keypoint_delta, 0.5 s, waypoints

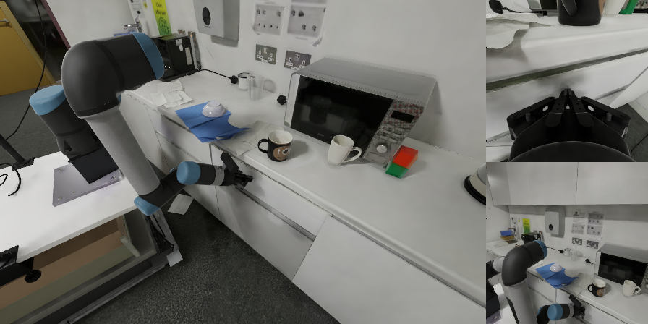R 23 610 555, 74 55 40, 48 0 -88, 1. Camera 509, 0 68 73, 100 0 0

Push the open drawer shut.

R477472480502500496497500504
